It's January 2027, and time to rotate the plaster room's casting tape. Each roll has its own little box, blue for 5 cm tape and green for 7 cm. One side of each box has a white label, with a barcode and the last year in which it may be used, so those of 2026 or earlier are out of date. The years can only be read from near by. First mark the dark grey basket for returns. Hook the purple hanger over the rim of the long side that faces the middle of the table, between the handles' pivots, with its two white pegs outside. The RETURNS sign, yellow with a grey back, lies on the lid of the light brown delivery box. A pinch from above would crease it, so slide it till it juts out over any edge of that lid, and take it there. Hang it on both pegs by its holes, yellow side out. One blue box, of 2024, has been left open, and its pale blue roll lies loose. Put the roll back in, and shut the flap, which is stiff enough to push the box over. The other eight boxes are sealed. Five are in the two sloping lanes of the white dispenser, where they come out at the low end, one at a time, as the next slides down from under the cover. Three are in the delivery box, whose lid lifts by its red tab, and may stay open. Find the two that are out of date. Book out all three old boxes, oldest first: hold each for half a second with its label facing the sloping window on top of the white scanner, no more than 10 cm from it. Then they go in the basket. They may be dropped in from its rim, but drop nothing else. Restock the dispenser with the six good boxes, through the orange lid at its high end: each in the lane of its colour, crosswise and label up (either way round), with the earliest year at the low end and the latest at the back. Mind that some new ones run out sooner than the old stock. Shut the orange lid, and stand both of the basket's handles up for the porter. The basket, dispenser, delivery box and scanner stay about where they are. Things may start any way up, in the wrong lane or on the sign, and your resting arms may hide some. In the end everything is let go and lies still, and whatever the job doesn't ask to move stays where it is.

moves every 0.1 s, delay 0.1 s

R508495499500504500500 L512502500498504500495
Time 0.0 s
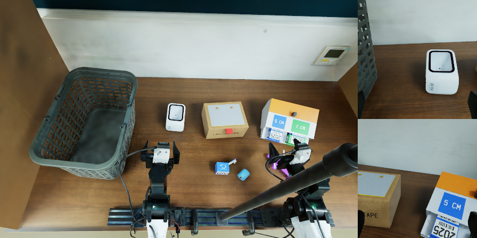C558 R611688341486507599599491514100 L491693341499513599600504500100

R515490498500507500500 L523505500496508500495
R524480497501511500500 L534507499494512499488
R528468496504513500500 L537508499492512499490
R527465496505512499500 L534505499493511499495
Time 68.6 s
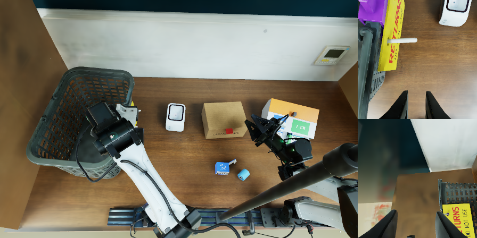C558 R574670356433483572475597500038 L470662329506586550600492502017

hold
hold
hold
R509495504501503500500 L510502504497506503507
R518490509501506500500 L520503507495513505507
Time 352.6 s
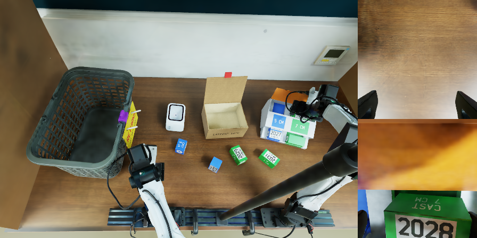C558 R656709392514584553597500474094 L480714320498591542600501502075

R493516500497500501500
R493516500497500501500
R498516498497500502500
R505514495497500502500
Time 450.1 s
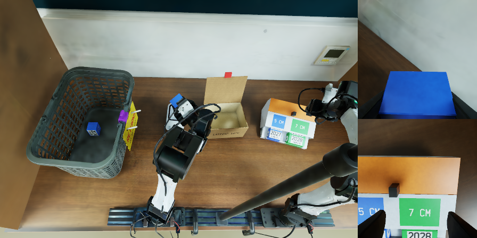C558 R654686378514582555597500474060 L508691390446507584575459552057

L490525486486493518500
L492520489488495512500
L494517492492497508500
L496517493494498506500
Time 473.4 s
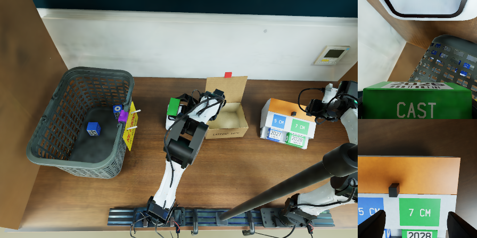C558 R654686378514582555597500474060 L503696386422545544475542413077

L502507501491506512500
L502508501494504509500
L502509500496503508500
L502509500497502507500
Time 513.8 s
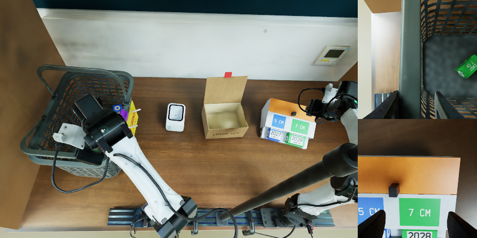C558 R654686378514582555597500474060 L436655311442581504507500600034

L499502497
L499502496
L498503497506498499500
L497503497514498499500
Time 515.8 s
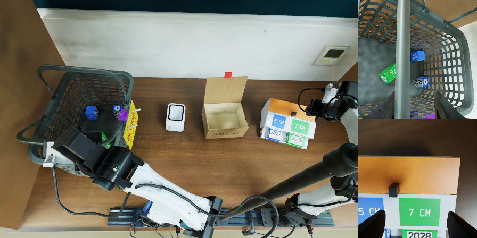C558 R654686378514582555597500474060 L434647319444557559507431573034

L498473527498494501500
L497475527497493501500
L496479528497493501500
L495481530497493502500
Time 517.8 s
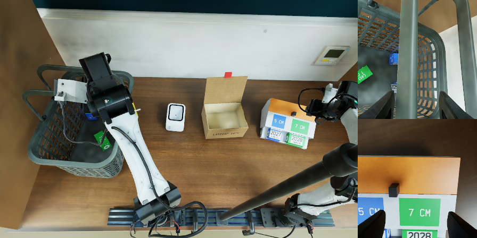C558 R654686378514582555597500474060 L436632351440561552505438578043

L523475482
L525471480
L516479486503499502500
L507487493503498502500
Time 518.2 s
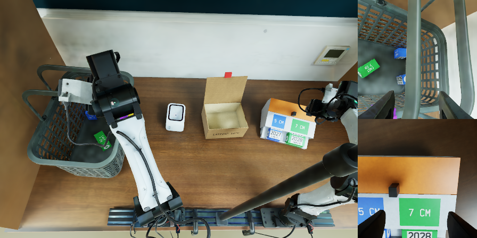C558 R654686378514582555597500474060 L443626346440562551505439579043

L501496497
hold
hold
hold
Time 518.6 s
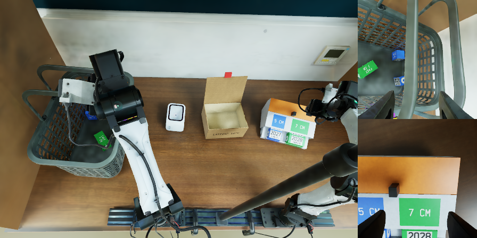C558 R654686378514582555597500474060 L444623344439560552505438578043

hold
L504498497
L507495493
L506492490501500500508
L504493489501499500508
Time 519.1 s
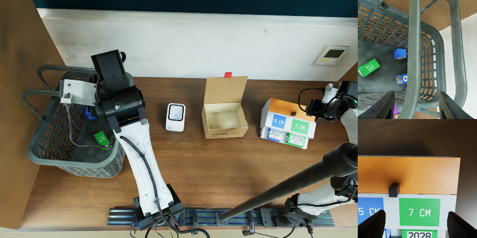C558 R654686378514582555597500474060 L445623343439561551505439579043

L503494489
L502494491
L501494491502500501510
L501495489501500501510
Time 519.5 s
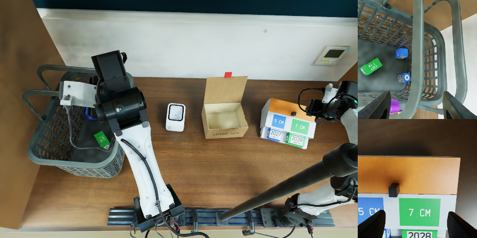C558 R654686378514582555597500474060 L446622341439561551504439579053

L502496488501500500505
L502498488
L501498491
L501499494
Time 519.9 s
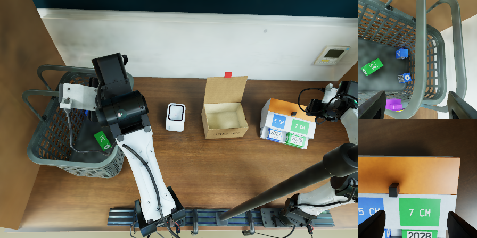C558 R654686378514582555597500474060 L447621338439560551504438578060

L500500496
L500501497
L500501498
L500501498
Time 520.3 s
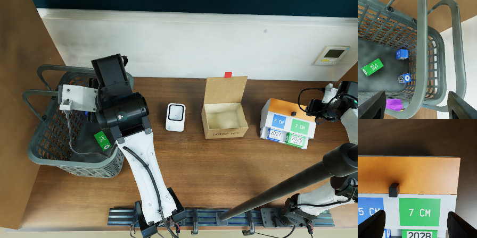C558 R654686378514582555597500474060 L447621337438560551504438578060

hold
hold
hold
L500502501
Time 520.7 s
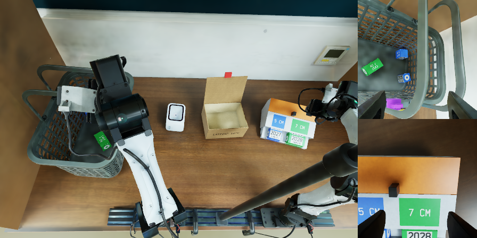C558 R654686378514582555597500474060 L447620337439560552504437578060

L500502501
L500502501
L499502501
L499502500
L499502500
hold
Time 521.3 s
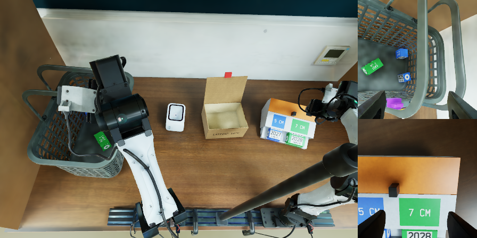C558 R654686378514582555597500474060 L447620337439560552505437578060

hold
hold
hold
hold
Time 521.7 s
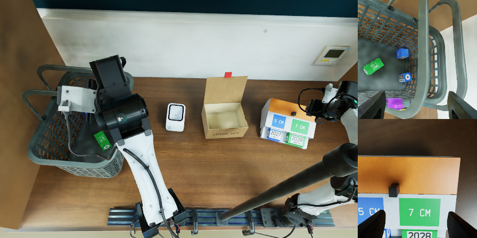C558 R654686378514582555597500474060 L447621337439560552504438578060

hold
hold
hold
hold
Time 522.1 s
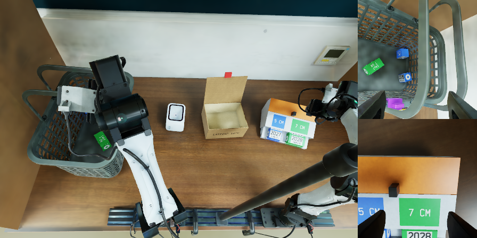C558 R654686378514582555597500474060 L447621337439560552504438578060

done
